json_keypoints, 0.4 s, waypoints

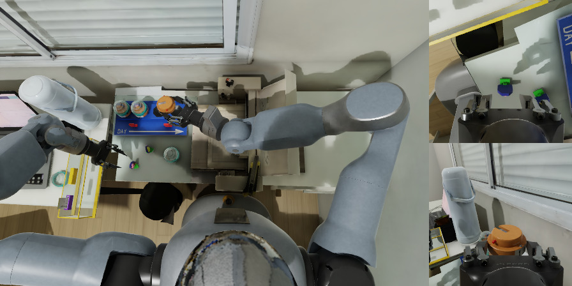R 461 220 206, 46 83 -31, 86 -51 -9, 64. L 283 414 76, -15 -39 -91, 93 -36 0, 48. Camera 145 9 1002, 22 5 -97, 1 -100 -5
{"right": {"points": [406.5, 120.5, 243.5, 425.5, 241.6, 209.7, 497.3, 199.1, 201.8]}, "left": {"points": [300.9, 460.7, 184.9, 314.3, 401.4, 76.0, 251.0, 425.9, 76.1]}}

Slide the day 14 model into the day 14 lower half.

{"right": {"points": [406.6, 120.5, 243.6, 442.9, 231.3, 208.0, 479.9, 209.5, 203.9]}, "left": {"points": [293.2, 446.6, 136.0, 307.1, 383.6, 29.3, 243.6, 407.8, 28.4]}}
